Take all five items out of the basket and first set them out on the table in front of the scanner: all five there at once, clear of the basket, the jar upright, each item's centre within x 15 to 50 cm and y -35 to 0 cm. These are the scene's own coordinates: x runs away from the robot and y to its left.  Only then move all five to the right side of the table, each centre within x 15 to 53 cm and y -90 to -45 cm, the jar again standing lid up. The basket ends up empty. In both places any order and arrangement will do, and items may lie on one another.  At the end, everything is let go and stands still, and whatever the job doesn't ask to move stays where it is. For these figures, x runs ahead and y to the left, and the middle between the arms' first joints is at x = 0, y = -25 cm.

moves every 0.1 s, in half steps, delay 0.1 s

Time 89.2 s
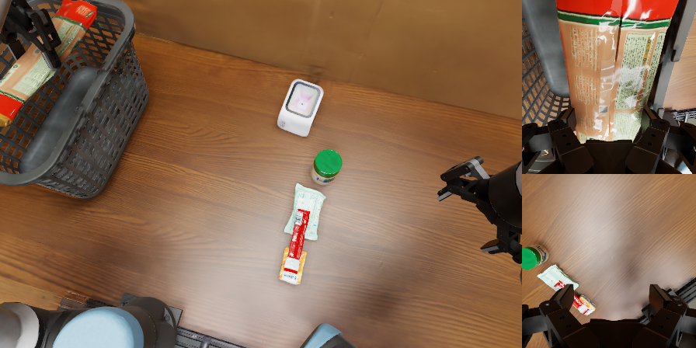C571 R573630275499600498554499416085 L399628347500593463594487468070

L623480449502496506490
L623490449504496505490
L623506449502496506490
L623514449504496505490
L621528450502498506490
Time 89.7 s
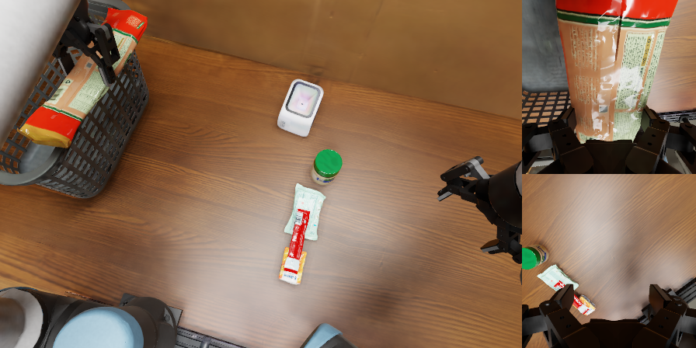C571 R573630275499600498554499416085 L427628336497593464595492471070

L617536451504498505490
L614550454
L610558455503498503490
L606568456501498504490
L602574457
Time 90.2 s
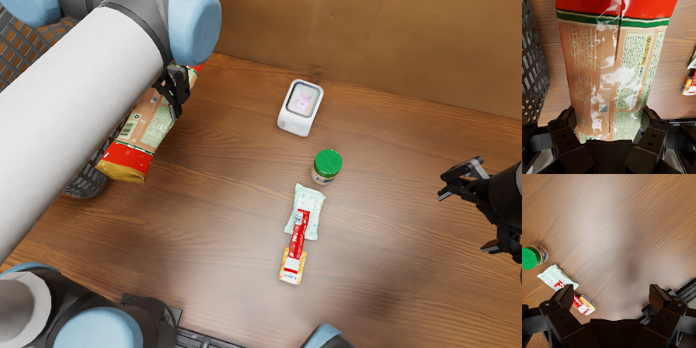C571 R573630275499600498554499416085 L453640325494594465596496472070

L597582461503498503490
L591588462
L587594463
L584598465501498502490
L582600467
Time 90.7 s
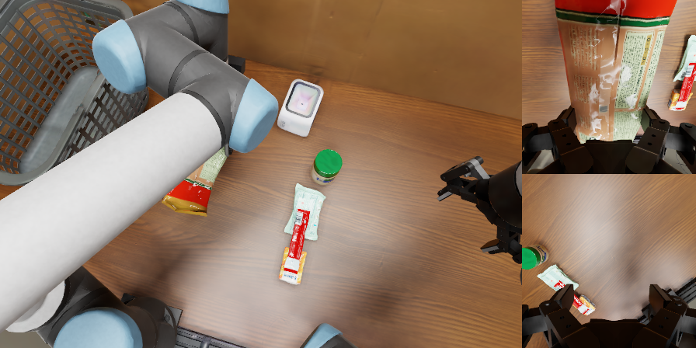C571 R573630275499600498554499416085 L474660316493594466596498473070

L580602467
L578604468
L574608469501500502490
L563608472
L556606476
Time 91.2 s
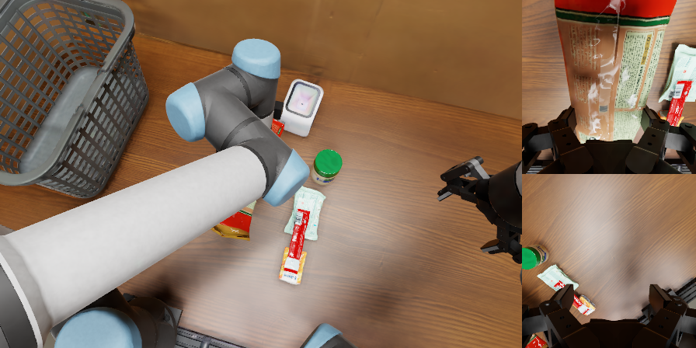C571 R573630275499600498554499416085 L492684309491594467597500474070

L537590484
L524576489
L507556494
L503546497
L499532498
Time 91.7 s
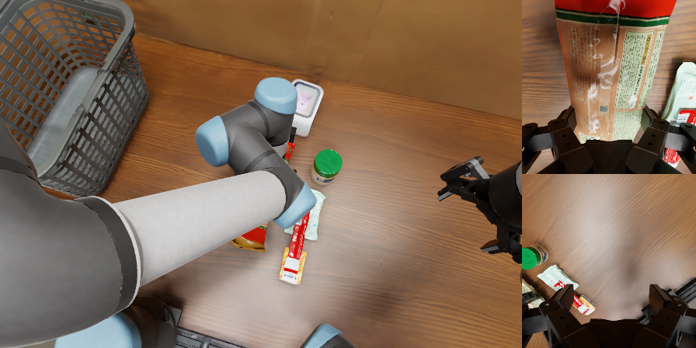C571 R573630275499600498554499416085 L497701307491594467597500474070

L500526500
L499514498
L502506499
hold
hold
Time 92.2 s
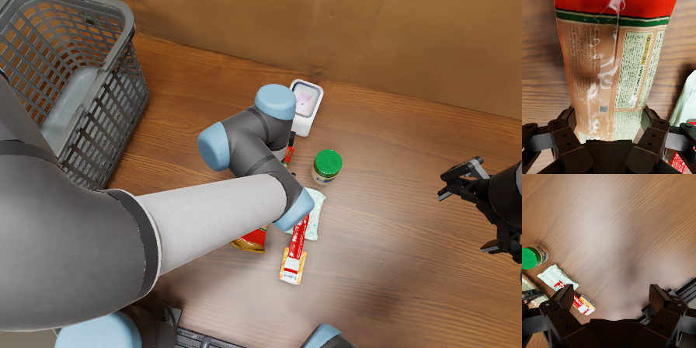C571 R573630275499600498554499416085 L497704307491594467597500474070

hold
L500500500500498500516
L500500500500498500516
L500500500500500500516
L500500500500500500509
L502478508
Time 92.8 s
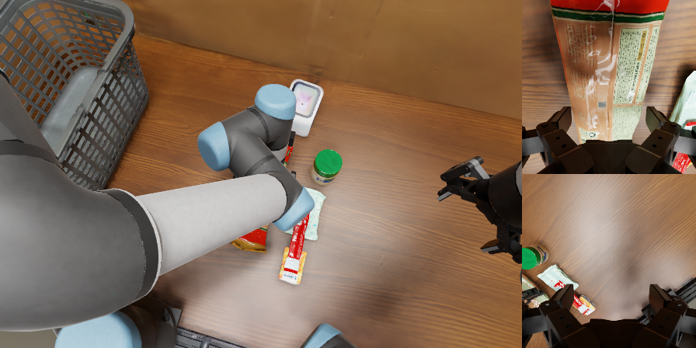C571 R573630275499600498554499416085 L497704307491594467597500474085

L504456515
L485420529
L462402535504500499500
L430392538506500498500
L413398537508500498500
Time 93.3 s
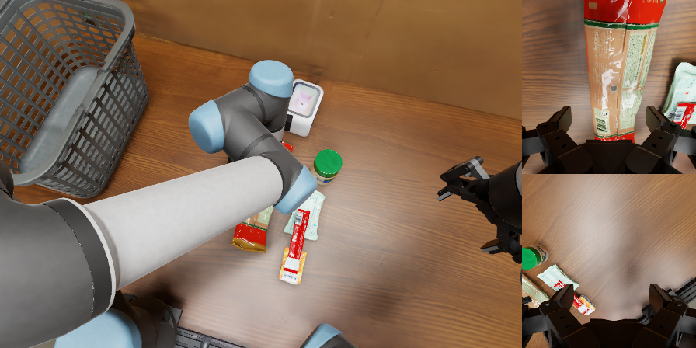C571 R573630275499600498554499416085 L491687313491594468597500474085

L400400536508500498500
L400400536510500497500
R486514518500496500500 L399398534510500497500
R474528534500490500500 L399398534510500497500
R451552563500482500500 L397400535510500497500
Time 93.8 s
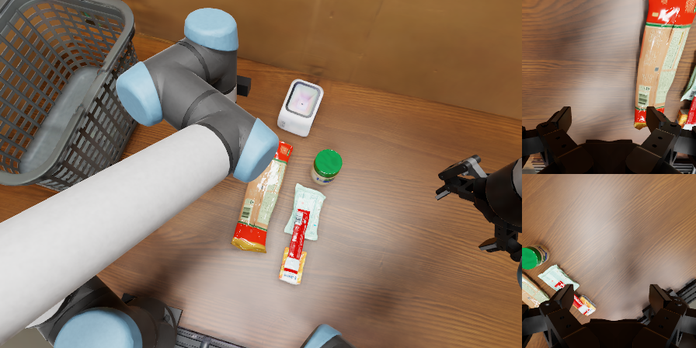C571 R571632278499600498556499417085 L468665320493596474597500474085

R439566579502476499500 L397400535508500498500
R427580595502472499500 L396402535508500498500
R423584598500472500500 L396404535510500497500
R422586600500472500500 L392408536512500497500
R422584600500472500500 L390410537512500497500
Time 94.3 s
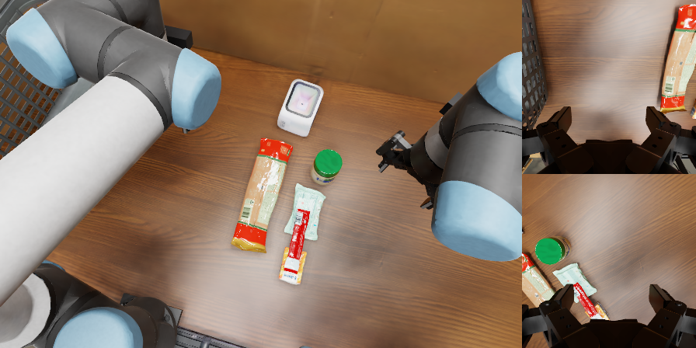C571 R555649299500600499572500431085 L445643328495598481597500474085

R424582600502472499500 L384416538512500497500
R424584600500472500500 L382422539512500497500
R433586587500476500500 L375436543513498496500
R444586576500478500500 L372448546515498496500
R463576547502486499500 L379472544515500496500
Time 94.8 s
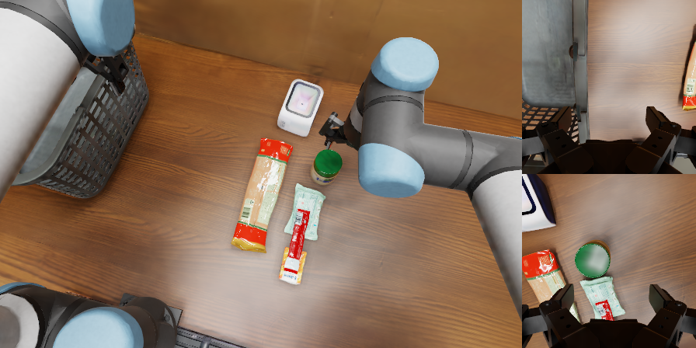C571 R540667318500600499584500446085 L420628336498599489597499474085

R479568531500492500500 L391486540516500498500
R492552510 L415494532512500499500
R497544505 L430490525510500497500
R498524501 L463492514
R498512499 L483496507
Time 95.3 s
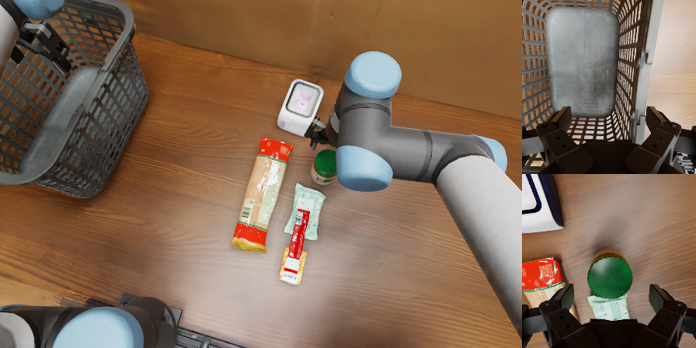C571 R537680324500600500587500450085 L399625344500600499597499474085

R499504498
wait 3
R498522499
R495540497
R495552497
R497550497
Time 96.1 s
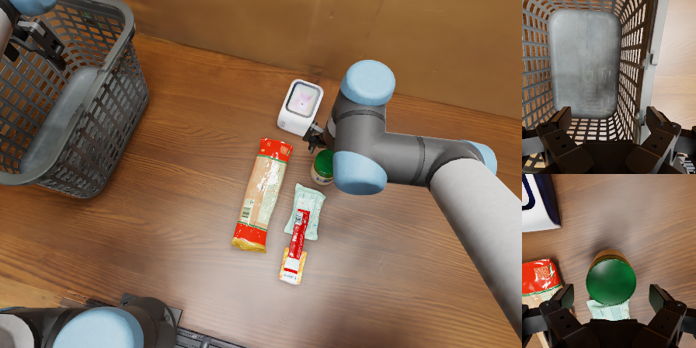C571 R536686323500600500587500450085 L399625345500600499597499474085

R499544498
R499538498
R499528498
R499524498
R499512498
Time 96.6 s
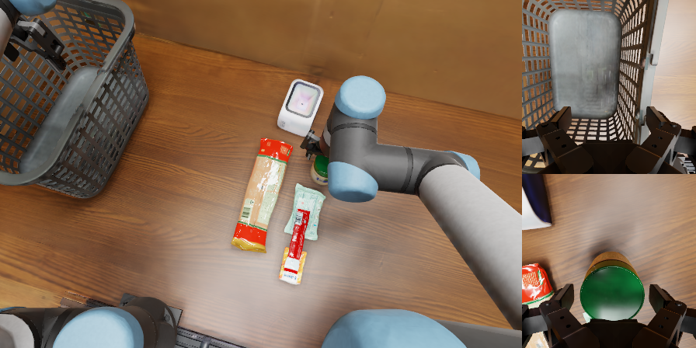C571 R536693323500600500587500450085 L399625345500600499597499474085

R500506500
hold
hold
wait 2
R500500500502500499460
R500500500502500499460
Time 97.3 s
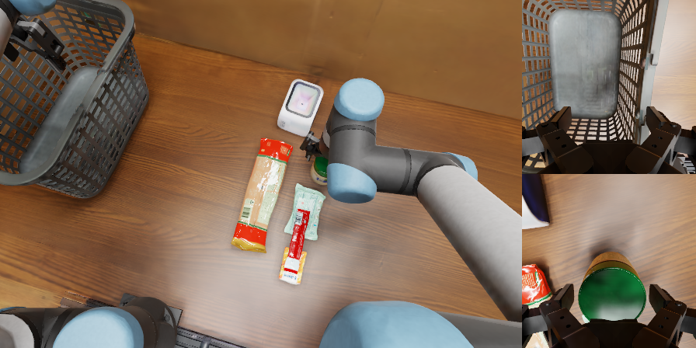C571 R536694323500600500587500450083 L399625345500600499597499474085

R500500500500500500460
R500498500500500500460
R500500500500500500460
R500500500500500500460
R500500500500500500460
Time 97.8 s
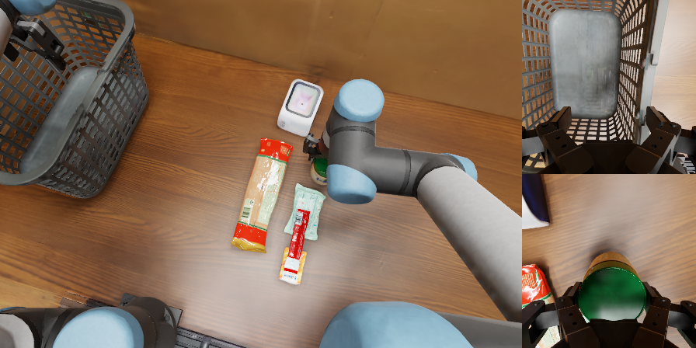C571 R536694323500600500587500450064 L399625345500600499597499474085

hold
R500476500
R500454500
R526426495500498500490
R550414492502496499490
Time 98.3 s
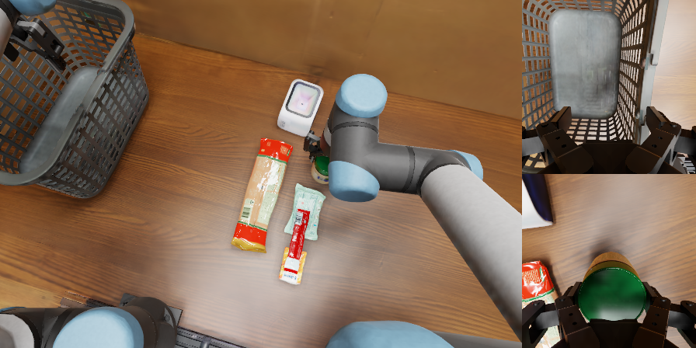C571 R537688322500600499587500450064 L399625345500600499597499474085

R593428485502492499490
R619452480502490499490
R638478474500488500490
R638486472500490500490
R638494472500490500490
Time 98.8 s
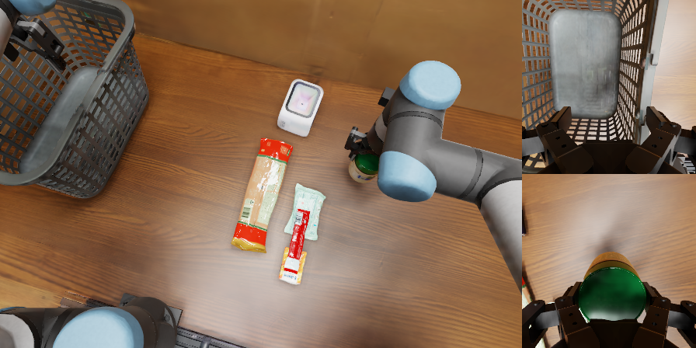C571 R563678318500600500590500457064 L399625345500600499597499474085

R637498470500490500490
R637498470500488500490
R637498470502488499490
R637498470502488499490
R637500470500490500490
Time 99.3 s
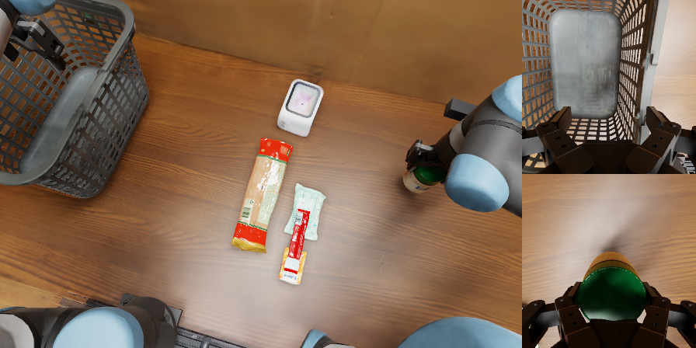C571 R594677311500600500594500465064 L399625345500600499597499474085

R640502472500490500490
R640504474500490500490
R628510475500490500490
R618516478500490500490
R588528482500492500490
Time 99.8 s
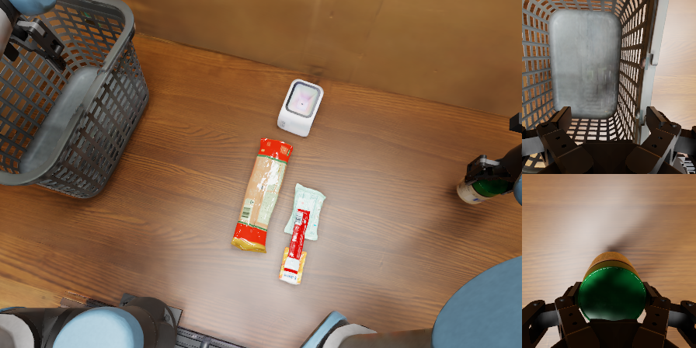C571 R624679305500600500596500473064 L399625345500600499597499474085

R567536488
R532538495
R516538500
R502524501
R502512499
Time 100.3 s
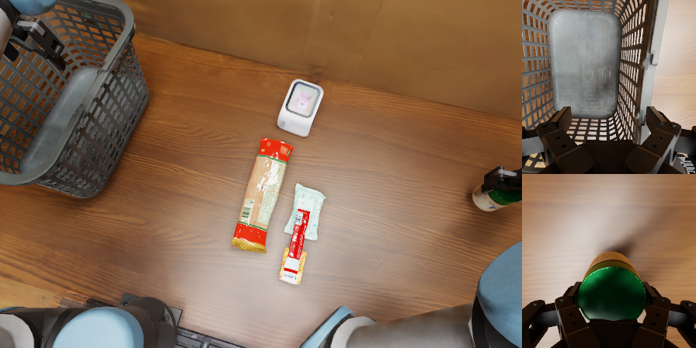C571 R633687303500600500597500474064 L399625345500600499597499474085

hold
hold
R500514500
R500524500
R499530498
R499528498
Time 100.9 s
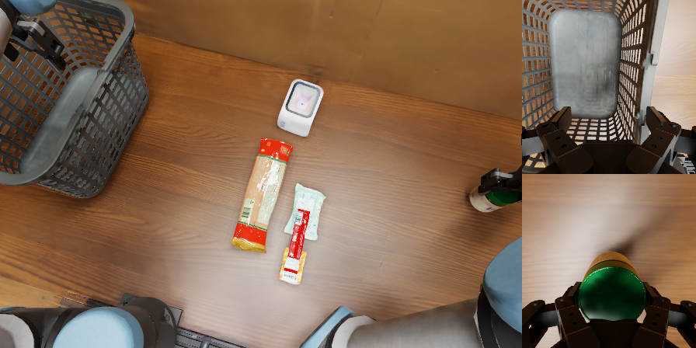C571 R633690303500600500597500474064 L399625345500600499597499474085

R499524498
R500520500
R499512498
R499506498
hold
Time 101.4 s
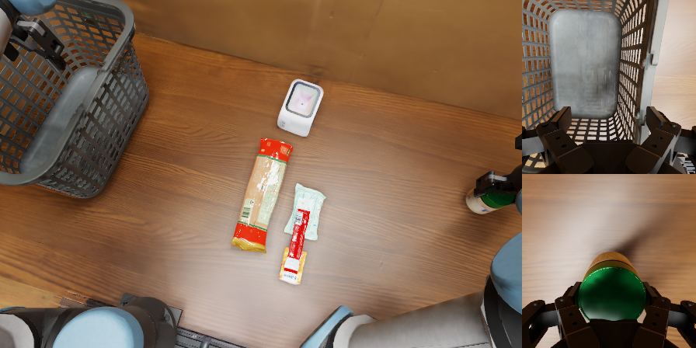C571 R633693303500600500597500474064 L399625345500600499597499474085

hold
hold
R500502500500500500516
R500502500500500500516
R500500500500500500516
R498500499500500500510
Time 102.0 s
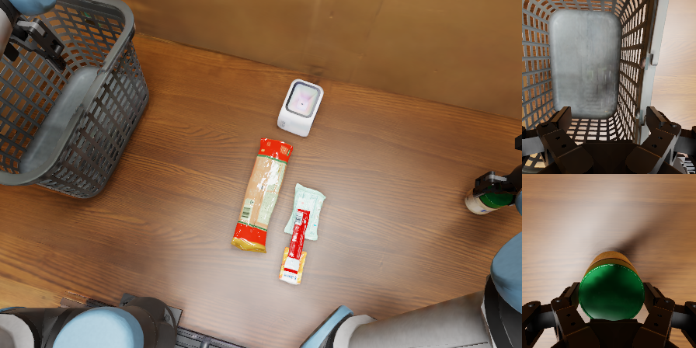C571 R633693303500600500597500474075 L399625345500600499597499474085

R498476501
R500454500
R496412501
R491388498
R454382492
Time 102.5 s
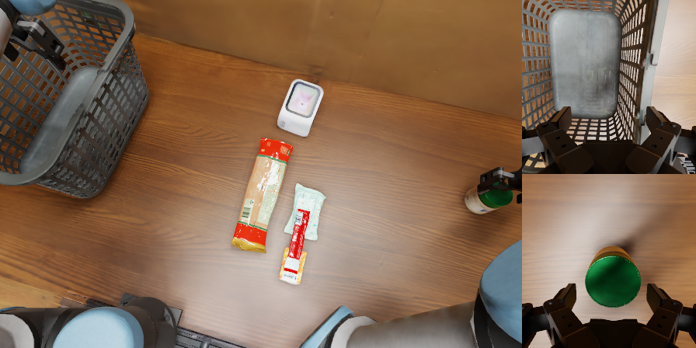C571 R632684303499600500597501474080 L399625345500600499597499474085

R421396484
R384430478
R373454475
R362480472
R362488472
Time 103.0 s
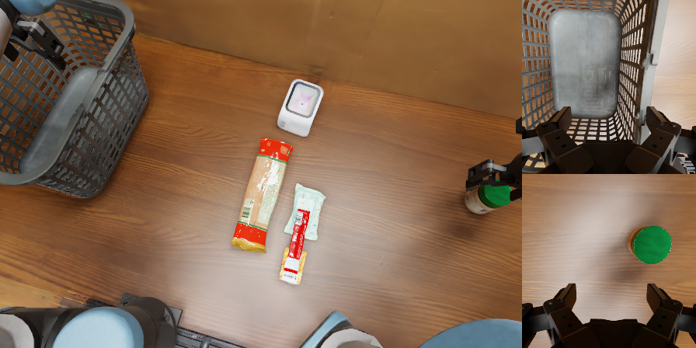C571 R607666298500600500597500474080 L399625345500600499597499474085

R362496472
R362496472
R361496470
R361496470
R361498470
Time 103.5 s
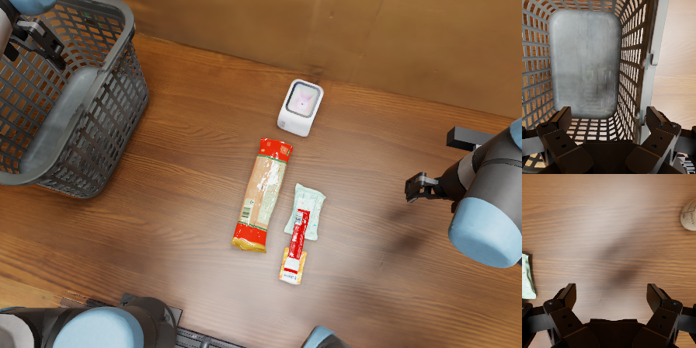C571 R575666291500600500597500474080 L399625345500600499597499474085

R361498470
R359498468
R360498468
R361504470
R363510469
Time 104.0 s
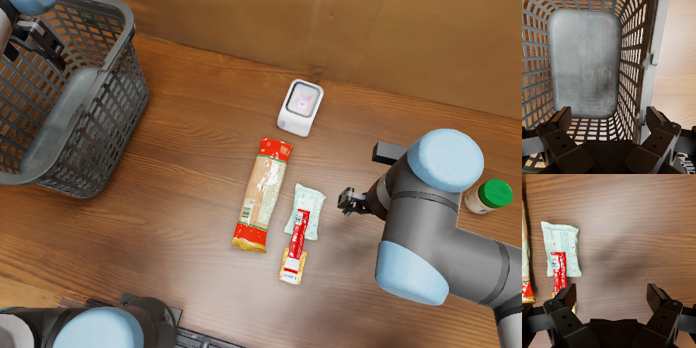C571 R543666284500600500597500475080 L399625345500600499597499474085

R370532472
R376554472
R414578480
R444590486
R480582495
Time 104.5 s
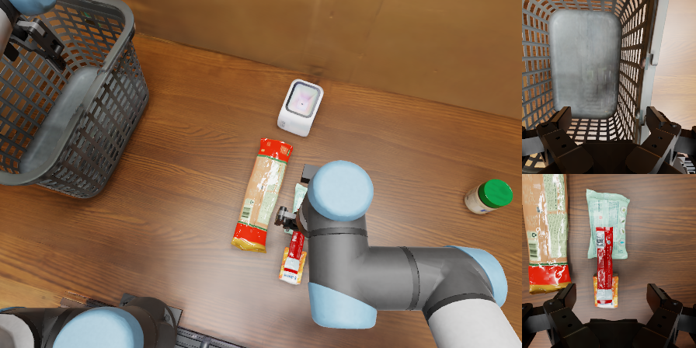C571 R519679279500600500597500474080 L399625345500600499597499474085

R491568496
R500548500
R499540498
R500522500
R499510498
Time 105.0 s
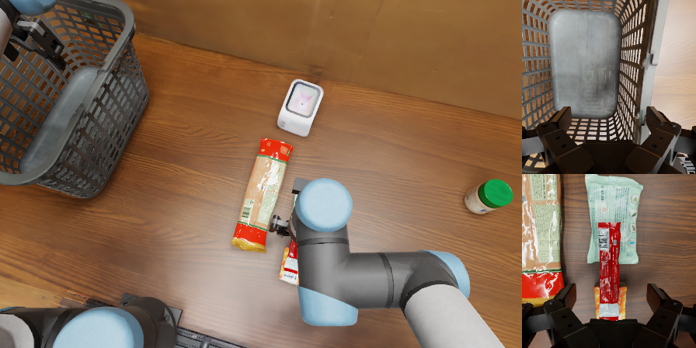C571 R518691279500600500597500474080 L399625345500600499597499474085

hold
hold
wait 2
R498522501500502500466
R496542501500502500466
R498552501500502500468
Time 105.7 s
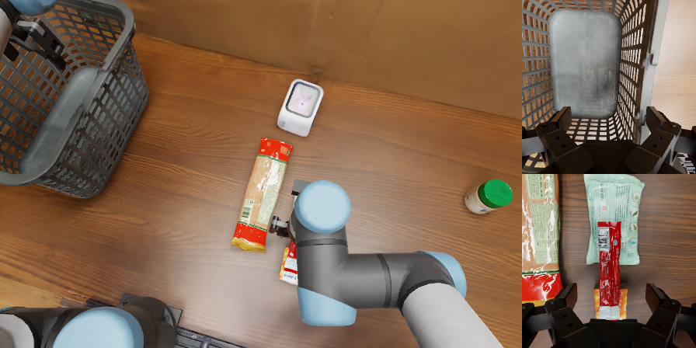C571 R518694279500600500596500474062 L399625345500600499597499474085

R500546500500500500484
R500534500
R500528500
R500514500
R499508498
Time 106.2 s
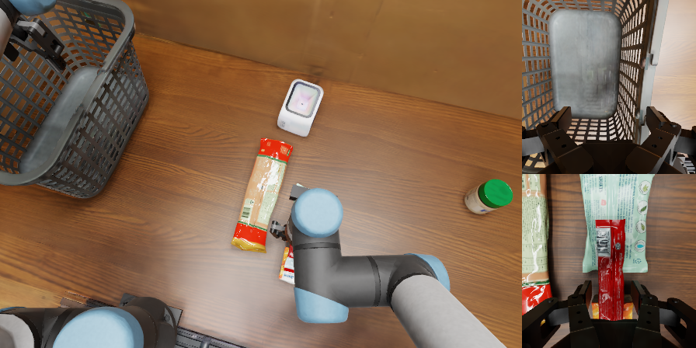C571 R518702279500600500596500474046 L399625345500600499597499474085

hold
hold
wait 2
R500500500498500501460
R500500500498500501460
R501500502500500500460
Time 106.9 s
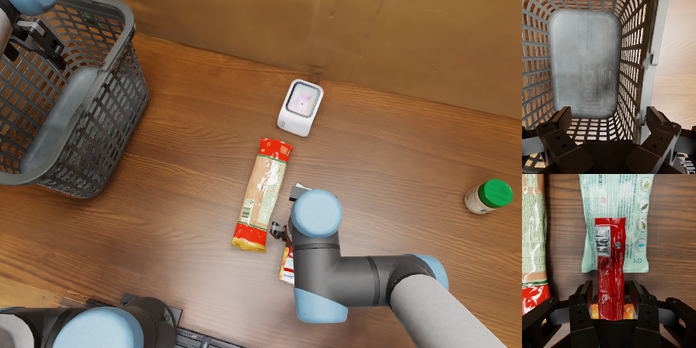C571 R518702279500600499596500474028 L399625345500600499597499474085

R501500502502500499472
R500500500500500500475
R499500498498500501475
R500500500500500500475
hold
